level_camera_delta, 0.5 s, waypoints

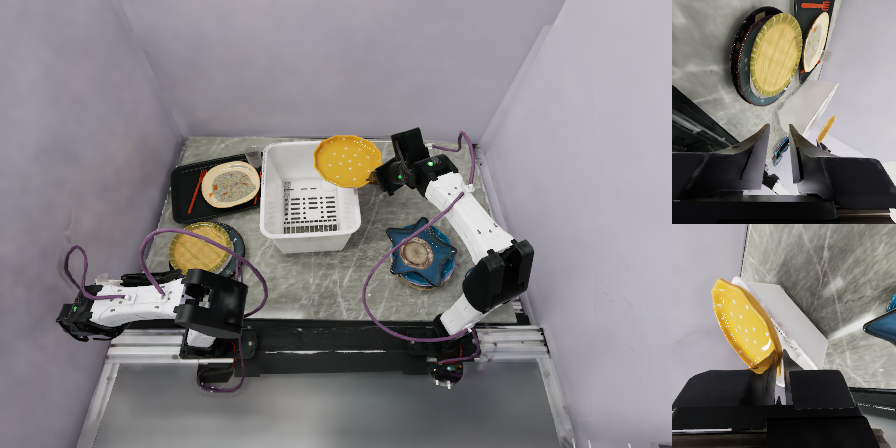R 123 716 564, -24 76 60, 52 62 -59, 9. L -385 795 302, 7 62 78, 4 -79 62, 32. Camera 959, 2 86 51, 100 -3 0

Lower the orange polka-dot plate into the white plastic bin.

R394512483497514496491 L500500500500500500499
